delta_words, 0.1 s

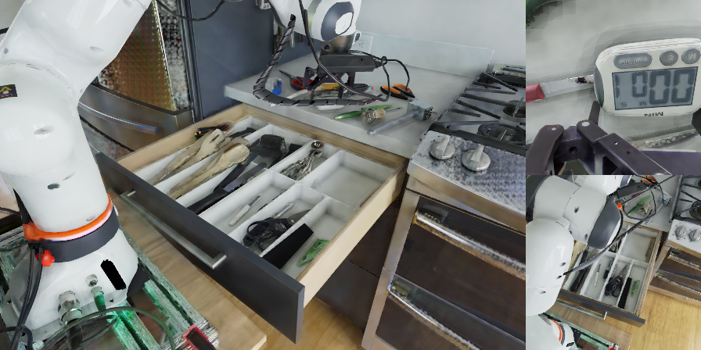R 187 400 973, -4 98 19, -100 -2 -8, 84. Camera 412, -1 57 82, 100 2 0

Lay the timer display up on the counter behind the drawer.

R right 12 down 2 near 6 ccw 1 tipright 1 close 40
